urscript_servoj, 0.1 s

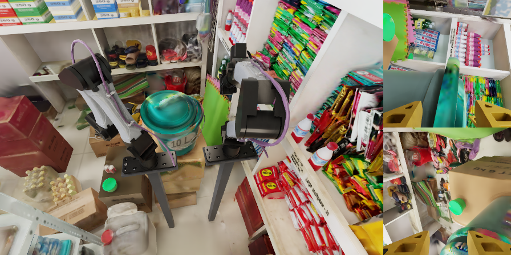R joints -12 53 36 -33 -10 84, 263 -184 146, 65 4 -76, -76 6 -65, 29. L joints 49 114 18 47 83 -47, 268 216 53, 79 -60 -9, 13 3 99, 42. Camera -373 54 638, 64 -10 -76, -15 -99 0
servoj([-0.2081, 0.9232, 0.6239, -0.5813, -0.1785, 1.4699]) # right
rq_move(175) # right
servoj([0.8469, 1.9921, 0.3103, 0.8148, 1.4561, -0.8118]) # left
rq_move(139) # left

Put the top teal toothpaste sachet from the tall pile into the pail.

rq_move(174) # right
servoj([0.8942, 1.9988, 0.3154, 0.8252, 1.4646, -0.8152]) # left
rq_move(140) # left
